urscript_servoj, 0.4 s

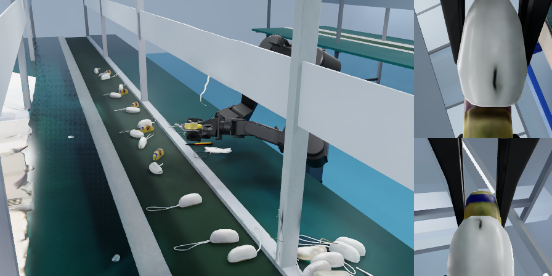R joints -24 9 31 -69 55 -24 -49, 479 11 211, 29 86 42, -21 -37 91, 29. L joints 28 -35 -51 109 -68 -17 -13, 473 65 232, 82 -57 -4, 19 34 -92, 21. Camera 1038 1681 808, -33 -88 -34, -94 35 0
servoj([-0.4140, 0.1648, 0.5478, -1.2070, 0.9574, -0.4247, -0.8596]) # right
rq_move(180) # right
servoj([0.4913, -0.6164, -0.8840, 1.9090, -1.1795, -0.3003, -0.2241]) # left
rq_move(201) # left

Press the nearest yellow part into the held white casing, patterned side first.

servoj([-0.4140, 0.1649, 0.5477, -1.2070, 0.9574, -0.4258, -0.8596]) # right
rq_move(213) # right
servoj([0.4929, -0.5943, -0.8979, 1.8993, -1.1982, -0.3064, -0.2357]) # left
rq_move(217) # left
